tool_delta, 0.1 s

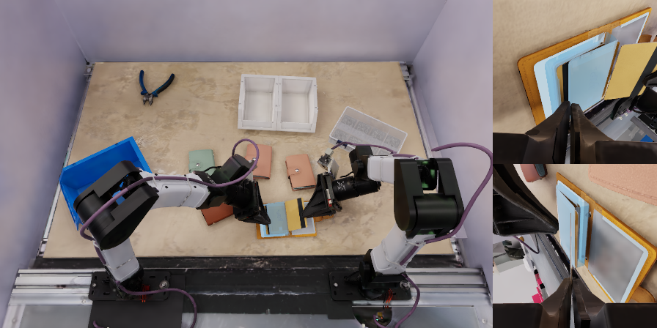R 162 907 346, -88 48 -7, 47 88 4, 0. L 53 930 335, 66 75 4, 75 -66 6, 0. Camera 959, 0 88 48, 100 0 0

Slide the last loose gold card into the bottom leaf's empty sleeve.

R500501502500500500499 L499498501501500500500
